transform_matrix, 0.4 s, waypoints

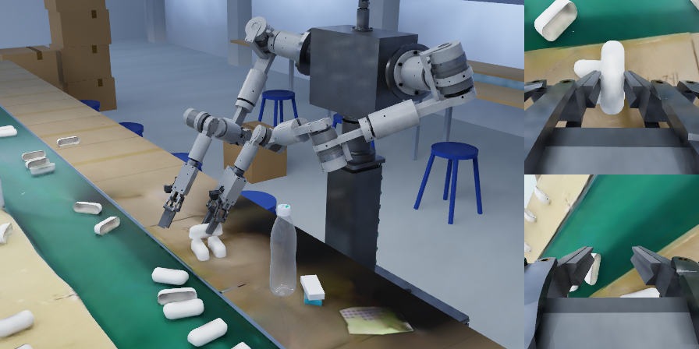R 590 -162 112, 55 7 -83, -53 -74 -41, 55. L 450 -132 81, 44 -19 -88, -21 -97 11, 30. Camera 1328 1478 926, -53 -78 -34, -83 56 0
right matrix: 0.644 -0.531 0.551 0.590 -0.668 -0.741 0.067 -0.162 0.373 -0.411 -0.832 0.112; gripper: 0.055
left matrix: 0.871 -0.209 0.444 0.450 -0.136 -0.972 -0.191 -0.132 0.472 0.106 -0.875 0.081; gripper: 0.030

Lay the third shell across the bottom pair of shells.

right gripper: 0.046
left matrix: 0.874 -0.192 0.447 0.451 -0.126 -0.977 -0.173 -0.131 0.470 0.095 -0.878 0.077; gripper: 0.025
